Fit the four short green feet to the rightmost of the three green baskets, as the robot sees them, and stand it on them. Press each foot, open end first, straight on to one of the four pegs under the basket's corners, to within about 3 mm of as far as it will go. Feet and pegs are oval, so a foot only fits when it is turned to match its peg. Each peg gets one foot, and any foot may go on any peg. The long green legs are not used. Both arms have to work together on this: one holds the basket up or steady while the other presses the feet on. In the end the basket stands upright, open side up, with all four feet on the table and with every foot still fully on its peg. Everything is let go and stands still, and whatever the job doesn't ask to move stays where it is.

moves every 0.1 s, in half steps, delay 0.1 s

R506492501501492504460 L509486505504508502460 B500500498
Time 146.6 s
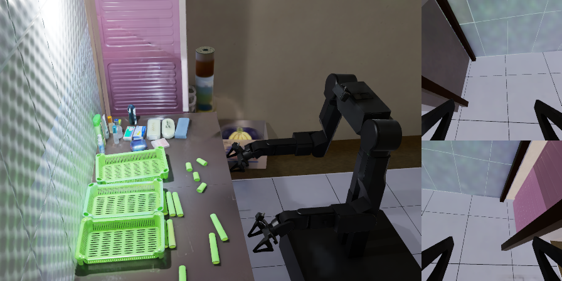C535 R523848701416554499489485598099e639823722 L541847564418554480488517598099e659823572

R512484500503486506460 L517470508505516507460
R521472507507480511460 L522448515503522510460
R524462503510474515476 L520434517502526512476
R518468500507480511492 L511442511500520512492
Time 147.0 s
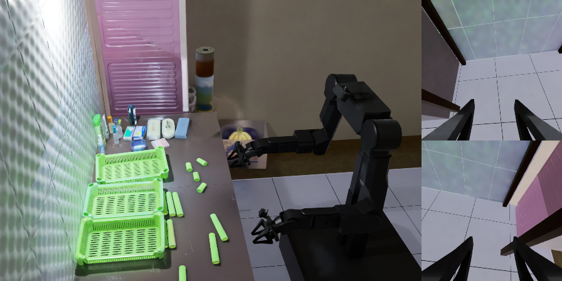C535 R526845700414549489477480595043e641821727 L543841571414551498503510600043e662822569

R517462494507476511500 L505438521498522512500
R518452486510468515500 L505434543502530512500
R521444493514466518500 L498420550498534514500
R519444490514466516500 L491420557496534516500
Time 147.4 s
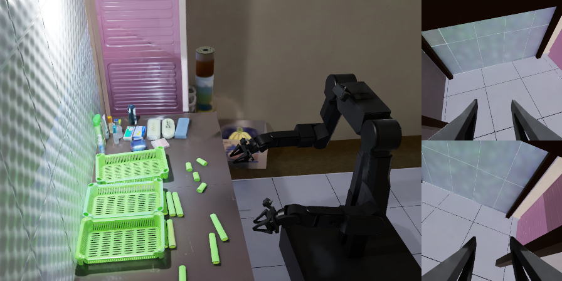C535 R528837699413543475461472588042e643817737 L544830579412545516521508597041e662820564

R518442482512466514500 L480414560494532515500
R517442480512468514500 L476412561492530515500
R514442482514468516500 L472414563488528515500
R513442479514468514500 L472420563486528514500
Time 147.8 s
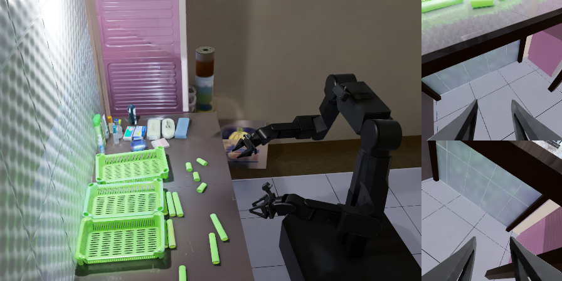C535 R532828696417539459445460574042e642811748 L541817592414539532540514590041e654818560

R510440481515470512500 L469420567484526512500
R505432476514470514500 L470424563483524510500
R503430474514470514500 L467424566483524510500
R505436476515470512500 L465426568481522508500
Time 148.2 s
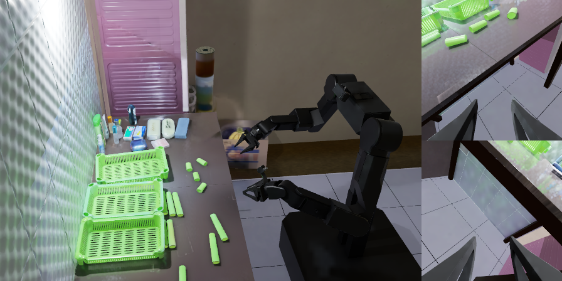C535 R534818692425539447435450556042e637804756 L535805605419540543555526580041e640814558

R507438477515470510500 L463430570479520503500
R507438477515472508500 L460432576480520501500
R507438479515474508500 L456440577480518499500
R507440477513474508500 L455448571476516495500
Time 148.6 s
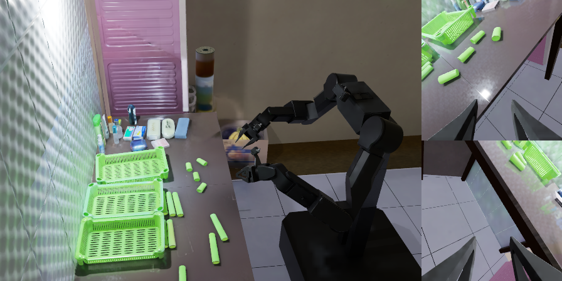C535 R536808688434542437427442537042e629796762 L528793618424548545564539566041e622807560

R509446479513474506500 L457456565475514493500
R506448481516474504500 L456458561473514491500
R506452483516476504500 L461466555472514486500
R504452484514476504500 L460468547468512486500
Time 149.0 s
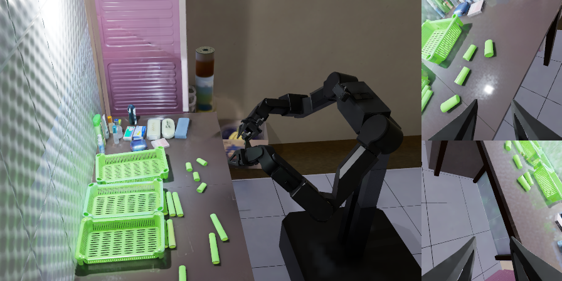C535 R537800685445548431424438518042e621789765 L521786629433562541573545551041e604796565

R508462487514476500500 L467474540468510484500
R503468490514480500500 L471480535470508480500
R501474496512484498500 L474486529471506478500e435408518
R500480498511484493500 L477488525469506478500e438398514
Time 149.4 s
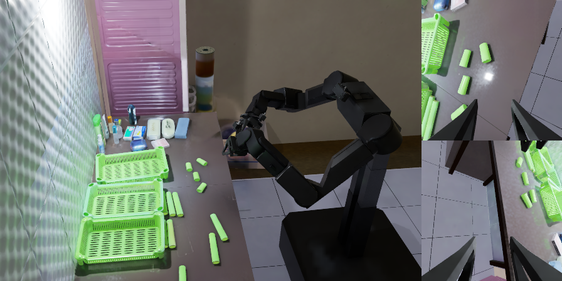C535 R540793681457554428422438500042e613782766 L517783636446579530583543536041e590781570

R496484501511486493500 L476490511464504479500
R492482503509490495500 L478492511471502478500
R493490505506494497500 L488496519484502484500e466418510
R496494503506494497500 L485494506481500488500e471404506
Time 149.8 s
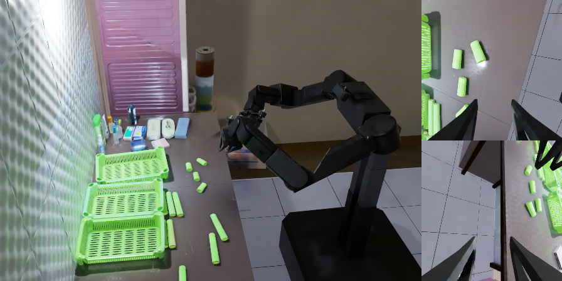C535 R540789680466560427421440488042e607777765 L514781639458590515589537526041e580763574

R499494504507492493500 L488496500478500483500
R496488503505494495500 L481494490475498487500
R493488505505494495500 L484492498478498483500e477394535
R499490504507492493500 L489494511475500477500e478378562
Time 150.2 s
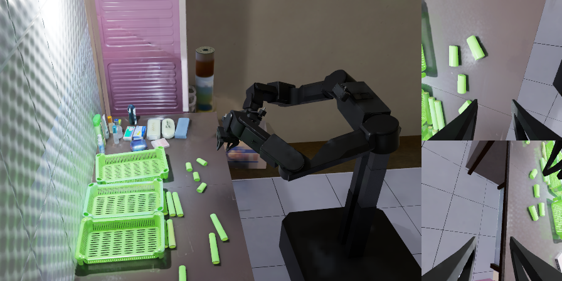C535 R541788679473563428420444481042e603773765 L514782639472596506594526521041e576746577

R493492505507496495500 L482488502475498489500
R491494505e493474507 L484488500488496498500
R495502507e501482508 L495502495
R497504510 L497504494
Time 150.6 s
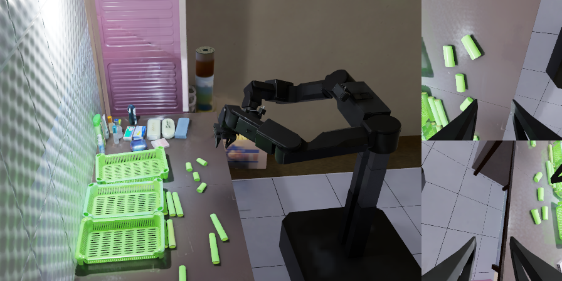C535 R541787679476566429419446477042e601770765 L511779640477597496595524519041e573734584

R495500505
R495500505
R496500503
R498498504
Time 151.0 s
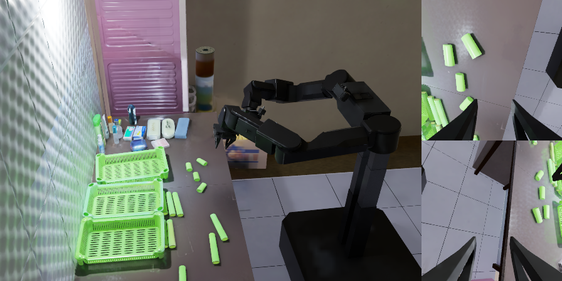C535 R541787680476566429419446477042e601770765 L511779640476597496595524519041e573734584

hold
hold
hold
hold
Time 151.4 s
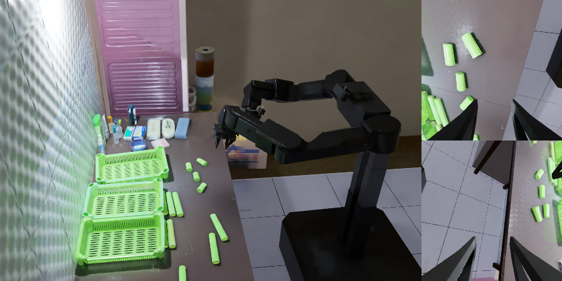C535 R541787680476566429419446477042e600769765 L511780640477597496595524519041e573734584

B505500500
B510499500
B515499500
B519498501
B520498500
B521498500
B521497500
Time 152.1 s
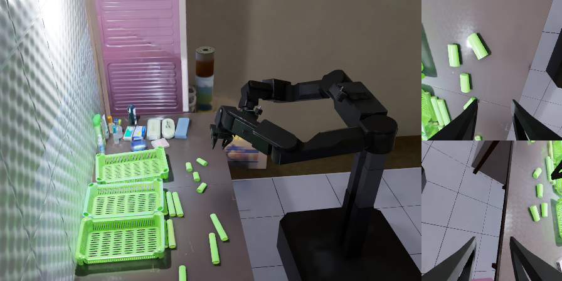C535 R536787680476566429419446477042e596769765 L506780639477597496595524519041e569734583

B521497500
B521497500
B520497500
B520497500
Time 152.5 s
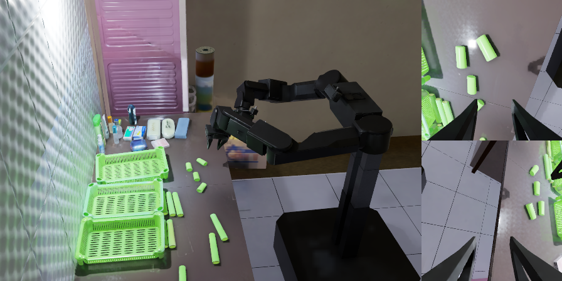C535 R531787679476566429419446477042e591769765 L501780639477597496595524519041e564734583

B520497500
B520497500
B521497500
B521497500
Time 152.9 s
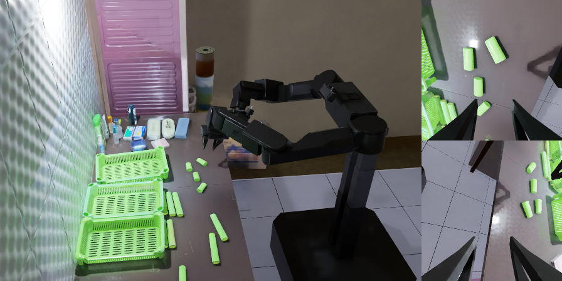C535 R526787679476566429419446477042e586769765 L497780639477597496595524519041e559734583

B521497500
B521497500
B520497500
B520497500
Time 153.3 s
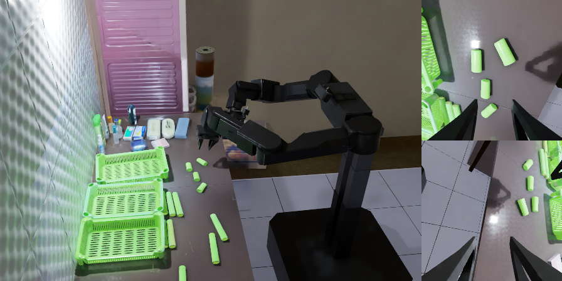C535 R521787679476566429419446477042e581769764 L492780639477597496595524519041e554734583

B520497500
B520497500
B521497500
B521497500
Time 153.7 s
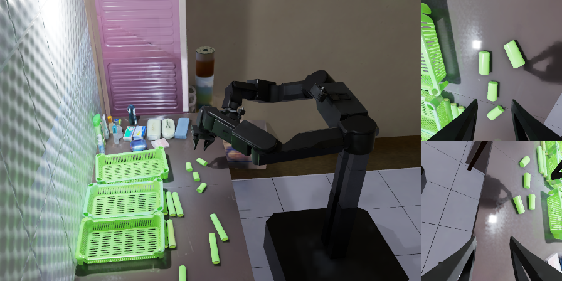C535 R517787679476566429419446477042e577769764 L487780639477597496595524519041e549734583

B521497500
B521497500
B520497500
B520497500
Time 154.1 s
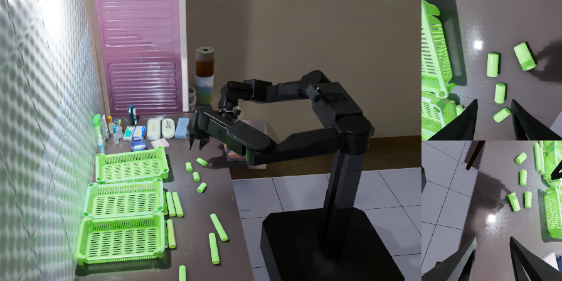C535 R512787679476566429419446477042e572769764 L482780638477597496595524519041e544734582

B520497500
B520497500
B521497500
B521497500
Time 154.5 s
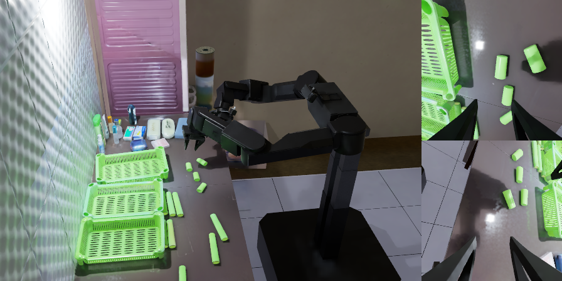C535 R507787679476566429419446477042e567769764 L477780638477597496595524519041e539734582

B521497500
B521497500
B520497500
B520497500
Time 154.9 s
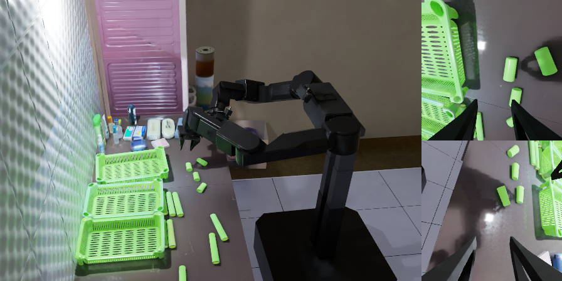C535 R502787678476566429419446477042e562769764 L472780638477597496595524519041e534734582

B520498500
B520498500
B521497500
B521497500
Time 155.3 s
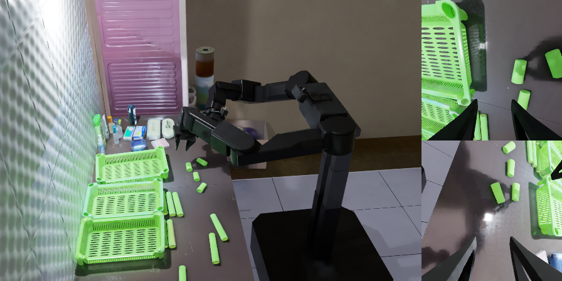C535 R497787678476566429419446477042e557769763 L467780638477597496595524519041e530734582

B521497500
B521497500
B521497500
B520497500
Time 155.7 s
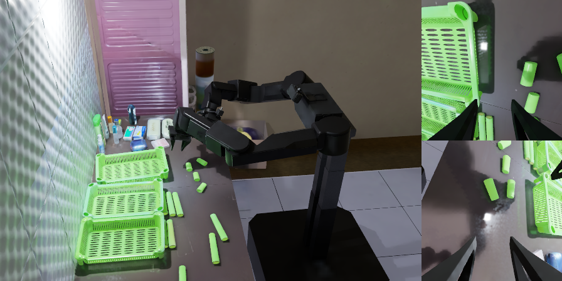C535 R492787678476566429419446477042e552769763 L462780638477597496595524519041e525734582

B520497500
B520497500
B520497500
B521497500
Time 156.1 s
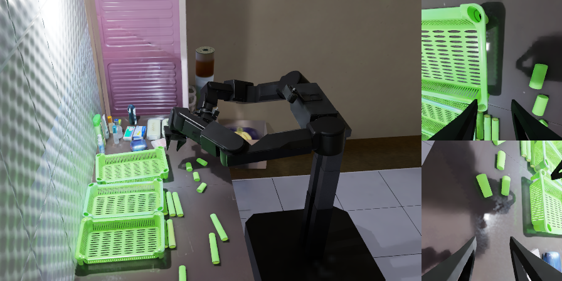C535 R487787678476566429419446477042e547769763 L457780637477597496595524519041e520734581

B516498500
B511498500
B506498500
hold
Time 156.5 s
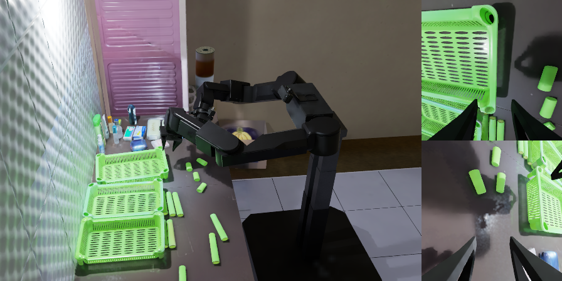C535 R484787677476566429419446477042e544769763 L454780637477597496595524519041e516734581

hold
hold
L496518503
L491538507
L493554509
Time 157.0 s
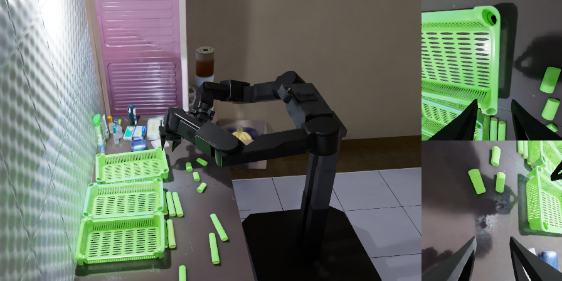C535 R484787678476566429419446477042e544769763 L453783638476597496595525519041e516735583

L493556509e497494524
L488558502e497490524
Re501484508 L481556488
Re501482508 L477550489
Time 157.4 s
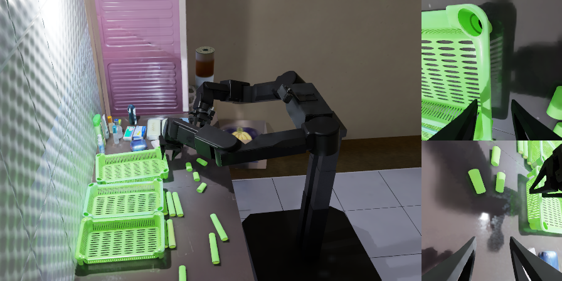C535 R484787677476566428418447478042e544769763 L451795639476597496595524518041e515737587

R499502506 L483562492
L491554495
L495530495
L495506495
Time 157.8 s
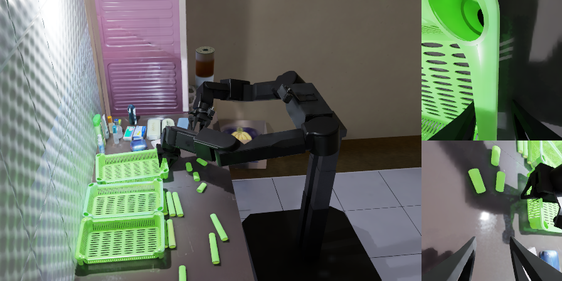C535 R484787678476566429418447478042e544767764 L449805639477597496595524519041e515740591

L497500496
L498500498500500500492
L498500498500500500492e499486504
Re499486506 L498500500500498500492e499486504
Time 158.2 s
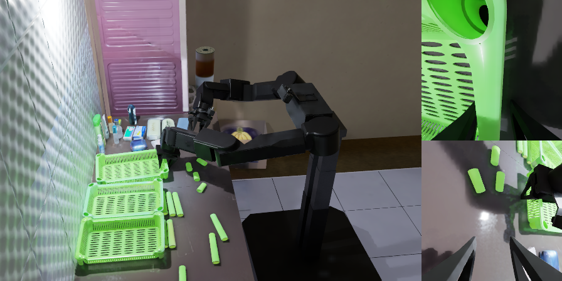C535 R483787678476566429418447478042e544767764 L449805638477597496595523519033e515740591

Re499486506 L498498498
R499498504 L498498500500500500493
R498496502 L498498500502500500495
R498496500 L498498500502498500472
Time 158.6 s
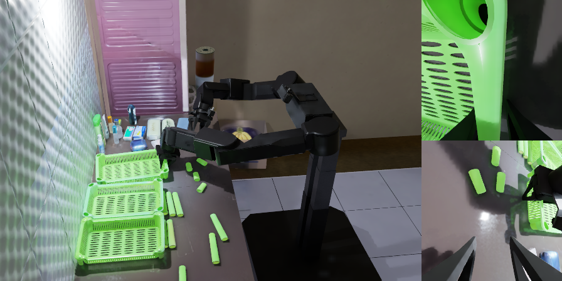C535 R484787677476566429418447478042e543766764 L448805638477597495595524519025e515739592

L500496500500500500475
L500496500500500500488
L500498500500500500488
L500498500500500500488
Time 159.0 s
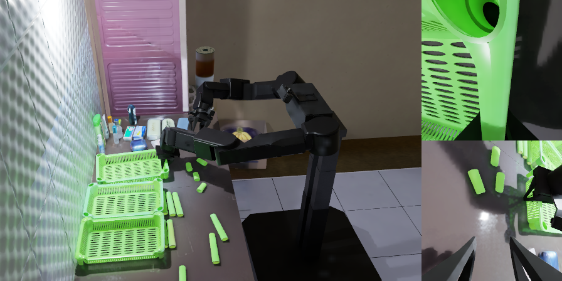C535 R483787677476566429419446478042e543766764 L448805638476597495595524519013e515739592

hold
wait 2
R501502494502498496500 L502490502
R500502488505496491500 L503482504
R500502470509490479500 L507462509
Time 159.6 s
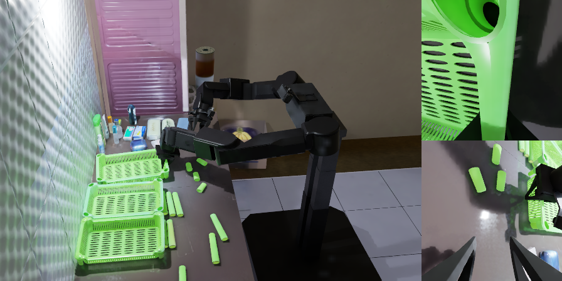C535 R484787677478569431418449475042e540763763 L449805638477597495595524520013e515738592

R491506461516488470500 L508444513
R487506446518486468500e413434441 L506428517
R483506445520488470500e413426435 L502418512503502504490e501444490
R485508456521492474500 L495418507517502508490e504448466
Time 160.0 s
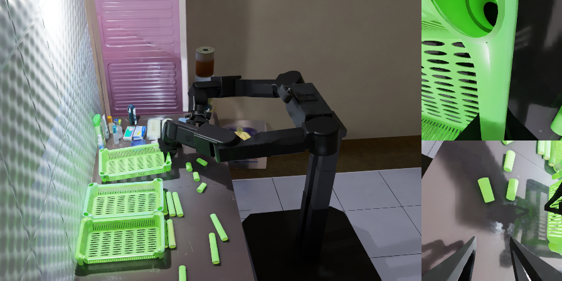C535 R484787670499579439413470462042e529753756 L452795644480598497596520519012e515735590

R487510458519494478500 L491428495525506513490
R491508459517494480500 L491440489535504510490
R489504458518494484500 L492440487537504511490
R487500456518494486500 L491432493539506509490
